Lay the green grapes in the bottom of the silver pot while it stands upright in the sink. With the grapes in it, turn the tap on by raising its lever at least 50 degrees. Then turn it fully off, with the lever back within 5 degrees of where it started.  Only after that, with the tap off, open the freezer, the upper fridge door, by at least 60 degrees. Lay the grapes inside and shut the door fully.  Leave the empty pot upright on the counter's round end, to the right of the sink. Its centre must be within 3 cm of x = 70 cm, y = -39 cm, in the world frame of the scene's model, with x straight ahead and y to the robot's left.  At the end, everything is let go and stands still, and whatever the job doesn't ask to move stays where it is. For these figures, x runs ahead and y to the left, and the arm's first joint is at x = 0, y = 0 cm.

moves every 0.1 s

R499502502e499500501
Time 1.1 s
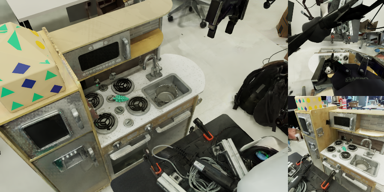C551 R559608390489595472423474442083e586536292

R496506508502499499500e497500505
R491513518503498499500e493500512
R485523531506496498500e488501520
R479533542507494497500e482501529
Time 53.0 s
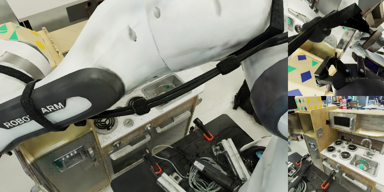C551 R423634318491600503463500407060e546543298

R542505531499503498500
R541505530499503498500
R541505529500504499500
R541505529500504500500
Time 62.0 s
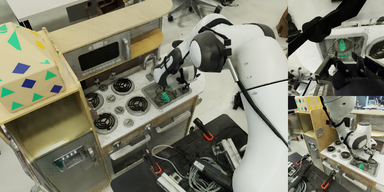C551 R535740454496599515413504450053e559597365

R496527509495494498492
R494540515495493498500
R493548518495492498500
R494556519497494499500
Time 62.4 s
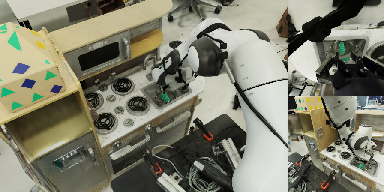C551 R535746454499600508416503445049e559603366

R495561519500496500500
R495551518501497501500
R495542516502498501500
R495533515502498501500
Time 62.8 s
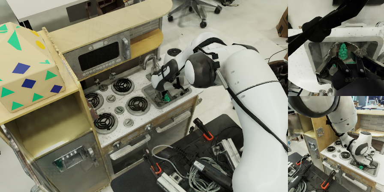C551 R535759455499600506417503444049e559616368

R495524515
R495520513
R496515511
R496512509
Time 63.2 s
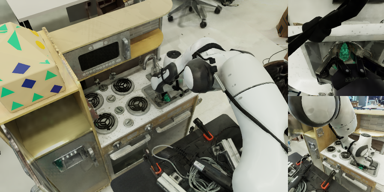C551 R534762457499600507417503445049e559621368

R497510508
R497509507
R497509507
R497508507
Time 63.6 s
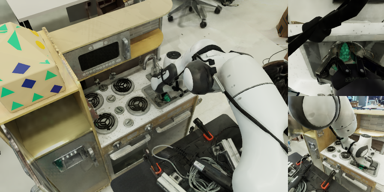C551 R534764457499600507417503444049e559623368

R497505507
R498502506
R498499504501500500460
R499498502500500500460
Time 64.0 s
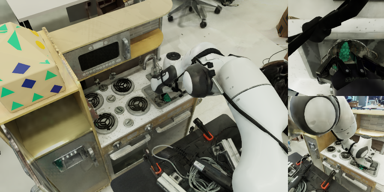C551 R534765459498600508418503443046e559626367

R499497500500500500460
R500498498500500500460
R500499498500500500460
R500499498500500500460
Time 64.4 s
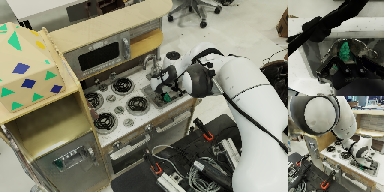C551 R534765459498600508418503443044e559625367

R500499498
R500499497
R500499497
R500499497
R500488498
R500476499
R500455498
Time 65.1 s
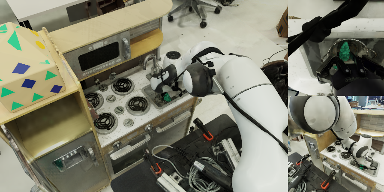C551 R534763459498600508418503443044e559623367

R501437496
R505428484
R509425470
R514435457
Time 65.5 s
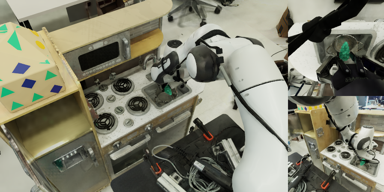C551 R534745459498600509418504443044e559606367

R518445449
R517460454
R515471462
R511481475
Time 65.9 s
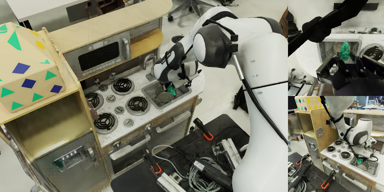C551 R536735449498600508418503442044e560590363

R508488485
R506493493
R505495497
R504496500
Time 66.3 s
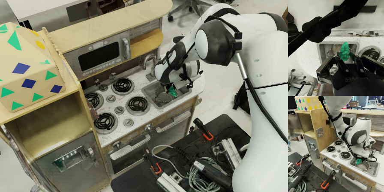C551 R537733445498600507418503442044e561586362

R504496501
R504496501
R503496501
R501497500
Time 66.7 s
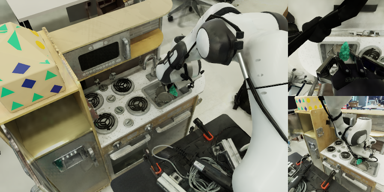C551 R538732445498600508418503443044e561585362

hold
hold
hold
R499502500
hold
hold
R499501501
R499501501
R499501501
R499501501
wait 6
R494499499e497500499
R478494491502498500490e489493494
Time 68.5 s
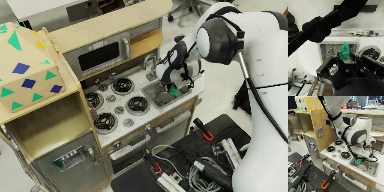C551 R538732445498600509418503442044e560585361

R454486478504495501490e477484485
R429477458507492501490e465471473
R410465435509490503490e456458459
R401454412510489504490e453446445
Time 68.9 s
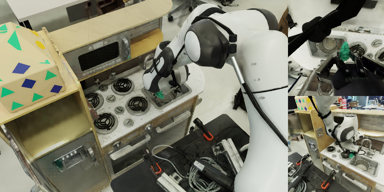C551 R514728436493598516424505435044e551581356

R435461428507492502490e468454454
R440456415507492504490e473450446
R444451402508490506490e480448439
R441446381508488509490e484444429
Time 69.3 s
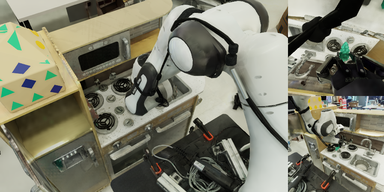C551 R488717411484596524432507427044e539569341

R461457403504491507490e492455443
R468456394503491508490e500455441
R478454394503491510490e508457442
R482454387502489511490e513458441
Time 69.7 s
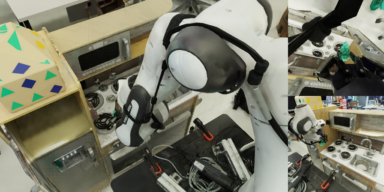C551 R474707384473593527439505421044e535560326

R489457387500489511490e517461444
R499463404499491509490e520467453
R507472433498494507490e520475467
R510481464498497504490e517483481
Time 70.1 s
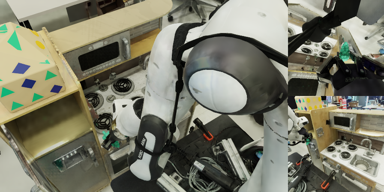C551 R469697354461589524448500414044e537551312

R510488485
R507493496
R504495497
R503497495
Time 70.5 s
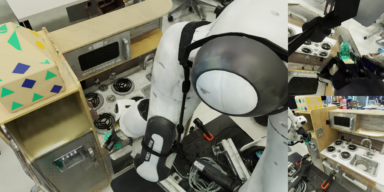C551 R470695352459588524449499414044e539549310

R502497494
R502497495
R502497496
R501498498
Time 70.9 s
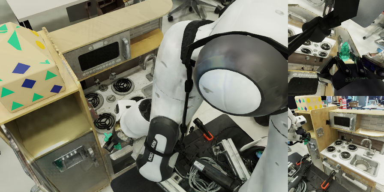C551 R471694350459588523449498414044e540549310

hold
hold
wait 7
R493502500
R486502499500499501490
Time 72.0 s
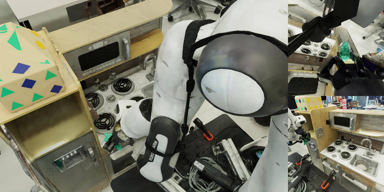C551 R471694350459588522449498414044e540549309

R471502497499499504490
R458503496499498506490
R450506496498498507490
R446508496498498508490
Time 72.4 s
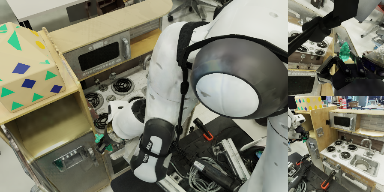C551 R463692348455587521450496413044e538550309

R444510497498498509490
R445510499498498510490
R444510499498498510490
R444510499498497510490
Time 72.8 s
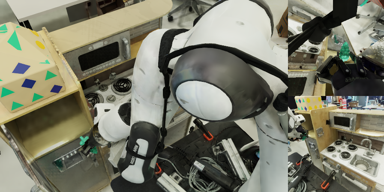C551 R447693346448584518454490412044e531555312

R444509499498497510490
R443508501498498511490
R442508502498499511490
R443508503498499511490
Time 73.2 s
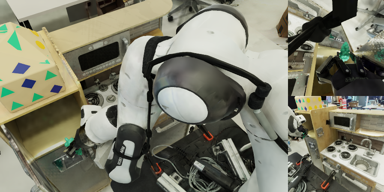C551 R433694345442580516457486411044e525561315

R444508509498500510490
R444508516498501510490
R447508521498502509490
R449508527499503509490
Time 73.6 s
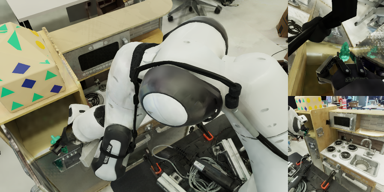C551 R420694349436575516457483411044e520568318

R451509531499504508490
R453509532499504507490
R457510530499504506490
R460510528499504505490
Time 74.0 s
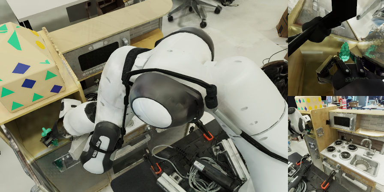C551 R409695357433572519455481412044e517576321

R470511520499503504490
R479511513499503503490
R486510507498502502490
R491508504498502502490e498512509
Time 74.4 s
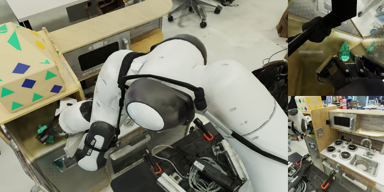C551 R404697360432571520455481413044e515580323

R493505503498502502518
R494504503499502501518
R494504504499501501518
R495504503500500501518
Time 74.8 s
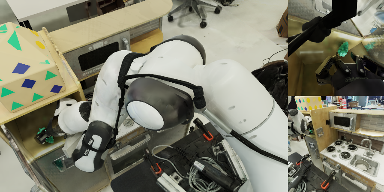C551 R403697360432570520454479414056e515581324

R497504503500500501510
R499503503
hold
hold
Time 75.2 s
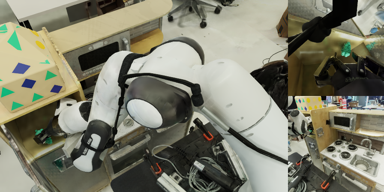C551 R402699362431570520453479414062e514583325

R500498498
R500498498
R501498499
R501498499
hold
R506496495500499500500
